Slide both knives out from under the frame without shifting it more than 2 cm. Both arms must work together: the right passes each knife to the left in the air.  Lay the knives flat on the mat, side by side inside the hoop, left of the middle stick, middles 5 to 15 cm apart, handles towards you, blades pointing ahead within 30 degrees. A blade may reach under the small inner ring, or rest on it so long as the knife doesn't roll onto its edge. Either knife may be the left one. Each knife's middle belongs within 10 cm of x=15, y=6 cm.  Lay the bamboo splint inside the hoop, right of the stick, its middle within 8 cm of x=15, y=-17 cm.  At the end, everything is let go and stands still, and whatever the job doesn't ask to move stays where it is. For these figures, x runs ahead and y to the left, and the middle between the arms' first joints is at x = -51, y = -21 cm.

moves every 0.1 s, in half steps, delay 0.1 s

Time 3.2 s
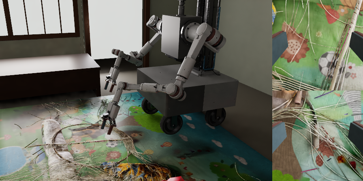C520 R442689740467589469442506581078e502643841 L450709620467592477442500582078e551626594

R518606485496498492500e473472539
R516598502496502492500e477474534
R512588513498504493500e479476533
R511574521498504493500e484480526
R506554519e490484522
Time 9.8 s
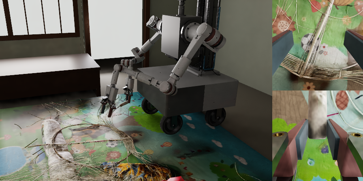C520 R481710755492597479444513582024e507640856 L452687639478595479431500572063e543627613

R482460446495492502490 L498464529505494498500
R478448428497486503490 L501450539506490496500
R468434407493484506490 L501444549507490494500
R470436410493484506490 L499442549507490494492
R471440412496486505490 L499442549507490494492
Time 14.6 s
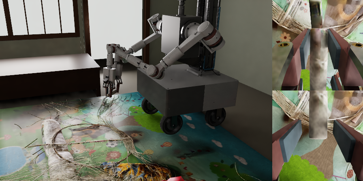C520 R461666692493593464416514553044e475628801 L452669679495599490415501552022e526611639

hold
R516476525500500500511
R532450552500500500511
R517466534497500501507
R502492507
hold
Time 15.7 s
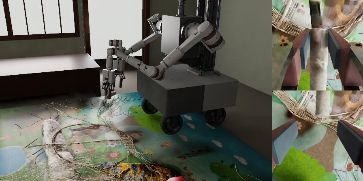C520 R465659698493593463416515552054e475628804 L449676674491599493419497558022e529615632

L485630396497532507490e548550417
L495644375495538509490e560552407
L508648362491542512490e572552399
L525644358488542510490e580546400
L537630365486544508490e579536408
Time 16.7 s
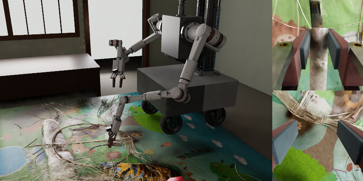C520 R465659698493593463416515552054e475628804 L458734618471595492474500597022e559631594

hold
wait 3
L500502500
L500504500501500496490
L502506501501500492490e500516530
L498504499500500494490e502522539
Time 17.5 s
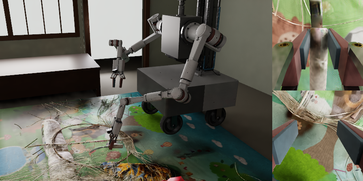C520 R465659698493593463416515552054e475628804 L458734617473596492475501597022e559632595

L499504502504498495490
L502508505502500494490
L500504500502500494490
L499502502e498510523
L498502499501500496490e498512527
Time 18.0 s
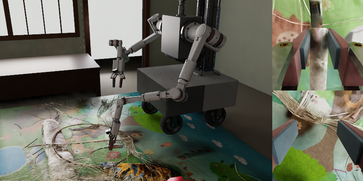C520 R465659698493593463416515552054e475628804 L457735617478597494475501597022e557634600

L502506505502498494490
L499504502502498494490
L498504499502500494490
L498504499500500494490
L498504499500500494490
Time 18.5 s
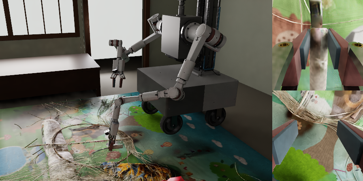C520 R465659698493593463416515552054e475628804 L459737618484599495474501597022e555634604

L497504501502500494490
hold
L499502502
L502504501501500498490
L500506500501500496490
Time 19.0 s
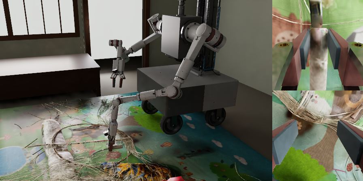C520 R465659698493593463416515552054e475628804 L459738618487599496474500597022e551632606

L498504499
L498504499501500496490
L499506502
L497502501501500498490
L500502500
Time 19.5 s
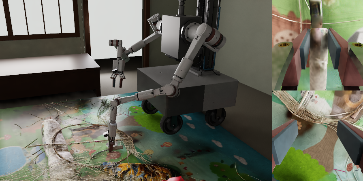C520 R465659698493593463416515552054e475628804 L459739618490599497474500597022e549631607

L500502500
L500504500
L500506500
L500506500
L500506500
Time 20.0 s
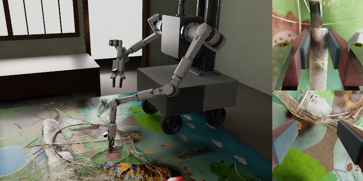C520 R465659698493593463416515552054e475628804 L458740618490599497474500597022e548630608

L500500500
L500500500
L503504499
hold
L500500500
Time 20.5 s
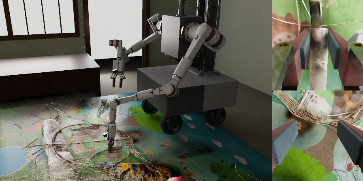C520 R465659698493593463416515552054e475628804 L458740618490599497475500597022e548630608

hold
L500500500500500500516
L500498500500500500516
L500500500500500500514
hold
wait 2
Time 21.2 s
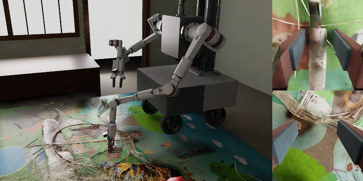C520 R465659698493593463416515552054e475628804 L458740618489599497475500597036e549630607

hold
L500474500
L500448500
L494430504499494504500
L491422507498488506500
L487428512497478509500
L486440514493470512500
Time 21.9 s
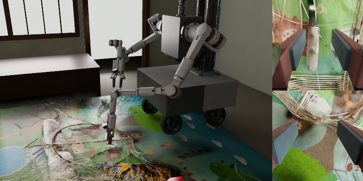C520 R465659698493593463416515552054e475628804 L456722620486599494465500594036e551631604

L487446519493468512505
L484444520495468513505
L491466514497484507500
L498492506
hold
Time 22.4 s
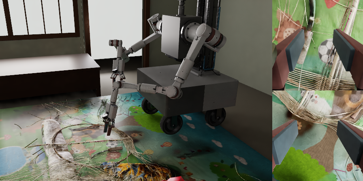C520 R465659698493593463416515552054e475628804 L453712623480597487446500584040e552633606

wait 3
R495508496e500500500
R479532488500508500500e503504503
R458564480498516499500e507510509
R439596480496522500500e513516516
R426622487497526503500e516518521
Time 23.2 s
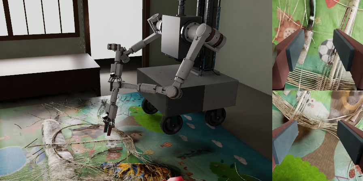C520 R456671694488591461422516560054e477630805 L453712623480597487446500584040e552633606

R419636500500524506500e516518519
R413650517501524509500e520520522
R415648533500522511500e519520524
R426636545502518511500e517518523
R440616548504514512500e515514518
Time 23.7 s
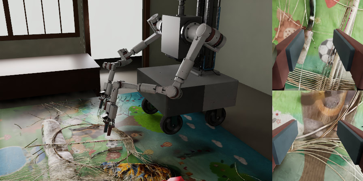C520 R433708698472589464435510575054e481634811 L453712623480597487446500584040e552633606

R458586540503508510500e512510515
R476550525500504506500e507506511
R493520514e504504506
R501504503
hold
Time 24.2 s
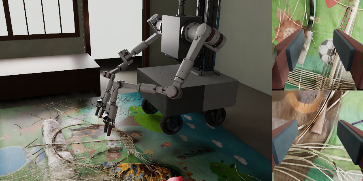C520 R427721704466588466438506578054e483636813 L453712623480597487446500584040e552633606

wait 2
R500502500503498499500e499498497
R502508501503494499500e499500497
R504514501503488499500e502500501
R504520501503482497500e502502501
R504526500503478497500e503502499
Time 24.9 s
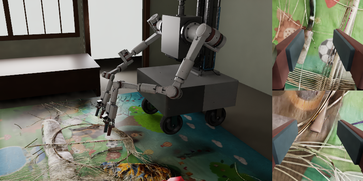C520 R427723704469589466431504573054e483636813 L453712623480597487446500584040e552633606

R506528502503476499500e503502499
R504530501503474499500e502502501
R501530503500472500500e503502499
R499528502499474502500e504502500
R496526505499476502500e503502497
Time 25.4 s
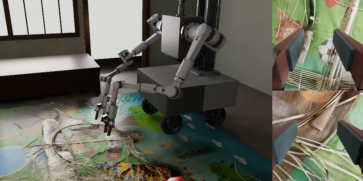C520 R428730704478589460415503553054e484637813 L453712623480597487446500584040e552633606

R494522504499476502500e503502497
R492520505499480504500e503502497
R490518505498484506500e503502499
R490514505499486504500e503502499
R492510504499490502500e501500498
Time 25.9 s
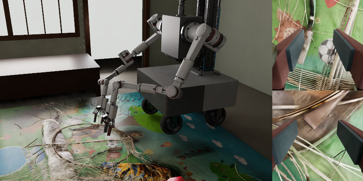C520 R426736706483588455407500536054e484637813 L453712623480597487446500584040e552633606

R497506503499494502500e500500500
Re500500500
hold
hold
hold
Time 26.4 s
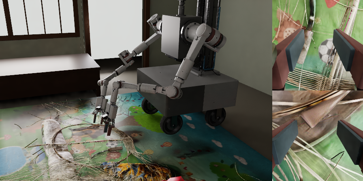C520 R425736705483587454406500534054e485638812 L453712623480597487446500584040e552633606

hold
R499502497
R499504497
R501504498
R501504498e527518484
R500504496e530522481
R505504493
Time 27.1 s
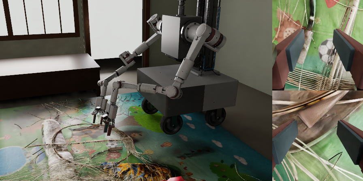C520 R425737705483587454406500534054e487639811 L453712623480597487446500584040e552633606

R501502496
R501504498
R499504497
R500504496e513508488
R500502496e513508488
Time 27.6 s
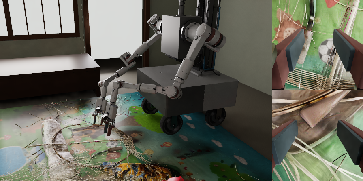C520 R424738705483587454406499534054e489641809 L453712623480597487446500584040e552633606

R504502495
R501502498
R497502497
R497500497
R498500495
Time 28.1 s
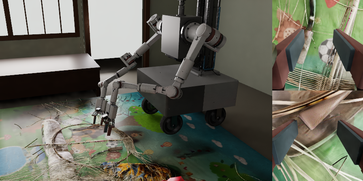C520 R425739704483587454406500534054e490641807 L453712623480597487446500584040e552633606

R496500494
hold
R497500501
R497500503500504500500
R496500500
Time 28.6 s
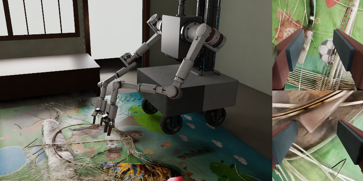C520 R424739704483587454406500535054e490641806 L453712623480597487446500584040e552633606

R496500500500504500500
R496500500
hold
R497500501500504500500
R497500503
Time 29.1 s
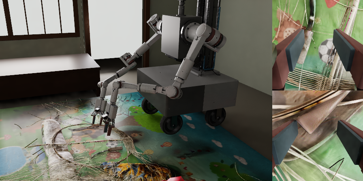C520 R423739704481587455407500538054e490641806 L453712623480597487446500584040e552633606

R497500503500504500500
R499500504500506500500
R499500504
R497500503500504500500
R496500505
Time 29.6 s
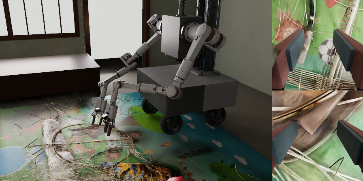C520 R422739704480587456409500541054e491641806 L453712623480597487446500584040e552633606

R499500504500506500500
R499500504498510499500
R499500504498510499500
R498500506501508498500
R499500504501508498500
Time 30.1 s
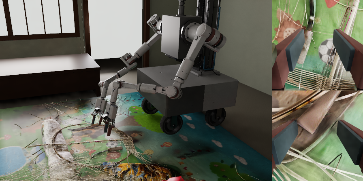C520 R422739705477587457412501548054e492642807 L453712623480597487446500584040e552633606

R499500504500508500500
R499498504498510499500
R500500504498512499500
R500500504500512500500
R501500503499512497500
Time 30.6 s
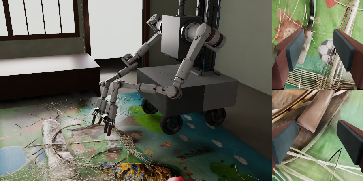C520 R421738707473587459418501557054e493643808 L453712623480597487446500584040e552633606

R500500504499512497500
R500500504500508500500
R501500503500508500500
R499500502498512499500
R499498504498512499500
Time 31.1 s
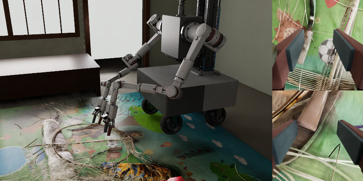C520 R421738708470587461424503565054e494644809 L453712623480597487446500584040e552633606

R500500504499512497500
R500500504499512497500
R500500504500508500500
R501500503500508500500
R501500503500512500500
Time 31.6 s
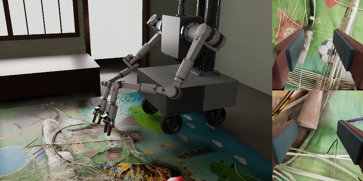C520 R420738710467587464431504572054e496645809 L453712623480597487446500584040e552633606

R501498503498512499500
R501498503499512497500
R500500506499514497500
R500500500500508500500
hold
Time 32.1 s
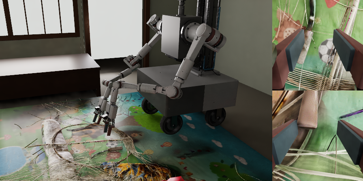C520 R420738711464587467440505580054e498646808 L453712623480597487446500584040e552633606

hold
hold
hold
R498500499500500500495
R499500497499500497495
R499500497
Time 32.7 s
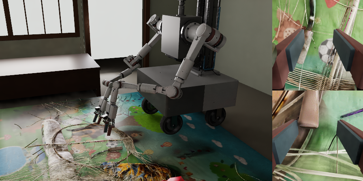C520 R421738710464587467440506580050e498646807 L453712623480597487446500584040e552633606

R494498498
R495498496501502498500
R495498496
R497498497
R497500497499502497494
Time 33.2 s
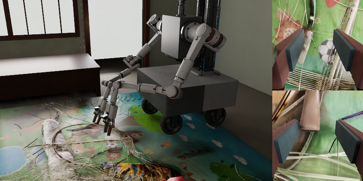C520 R420738710465588467440506580049e497645806 L453712623480597487446500584040e552633606

R497500497499502497494
R496498494
R496498494
R497498497501502498500
R497498497
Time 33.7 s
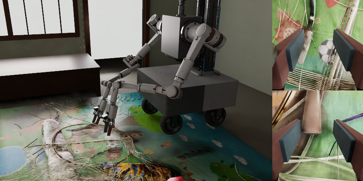C520 R419738709465588468442507581044e496645805 L453712623480597487446500584040e552633606

R496498494
R497500497499500497494
R497500497500502496494
R495498496
R496498494
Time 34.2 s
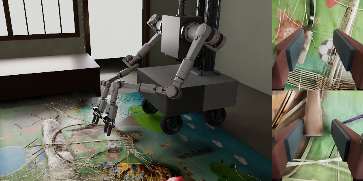C520 R418738708467589468443507582038e495644803 L453712623480597487446500584040e552633606

R495498496
R497498497499502497500
R497498497
R497502497
R499504497
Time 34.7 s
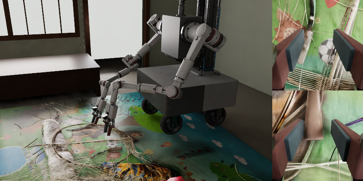C520 R417738708467589469444508582038e495643802 L453712623480597487446500584040e552633606

R501504498
R501504498
R499504497
R499504497
hold
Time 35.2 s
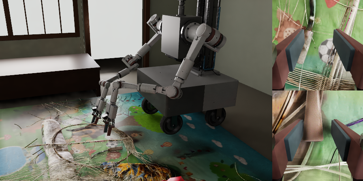C520 R417738707467589468444509582038e494643801 L453712623480597487446500584040e552633606

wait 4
R500498500
R500496500
R500496500501500498463
R500498500501500498462
R500500500500500500475
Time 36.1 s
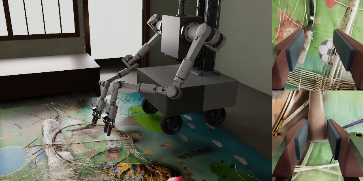C520 R417738707468589469444509582025e494643801 L453712623480597487446500584040e552633606

R501500498500500500476
R501498498500500500476
hold
R517486517505500493490 L492486510502496501500
R535472532509500488490 L482470521503492499500
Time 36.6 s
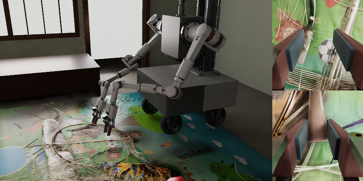C520 R419737708470591470443509582025e494643802 L454712623481597486446501584040e551632607

R537464537509500486490 L478464524503492499500
R537464537509500486490 L476464525503492499500
R535464537509500486490 L479466527501492498500
R537464537509500486490 L479464528503492499500
R537462537509500488490 L481464527503492499500
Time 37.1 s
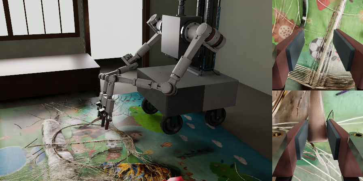C520 R430728719483596479445508583025e493643808 L448702630483598487439500580040e544628612

R535464537509500488490 L482462525503492499500
R534460536507500488490 L485462529503492499500
R532452533505500491490 L484462530501492498500
R516428514495502509490 L484456537503490499500
R504406495485500524490 L483448545503488499500
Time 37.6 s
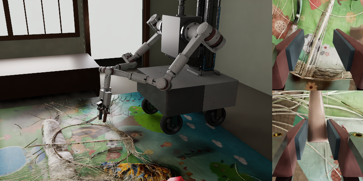C520 R439714726488598482446509583025e491642814 L444692638486598487433500574040e537622619

R511412470486490520490 L486444548503488499500
R520424446490482511490 L488444551503488499500e465460519
R525432426491478507490 L492444550503488497500e465458515
R528436419493478508490 L493442547503488497500
R529438415493478508490 L498442552503486499500
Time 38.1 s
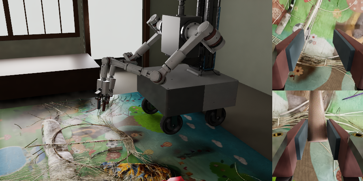C520 R443695713480593470433510574025e491641815 L442678651490599488424500565040e529614625

R528438414493478506490 L501442556503488499500
R527438416493478506490 L504444557503488497500e474460518
R529440417493478506490 L508444554503488497500e474458512
R529440415493476506490 L510442553503488499500
R529440415493476506490 L513442558503488499500
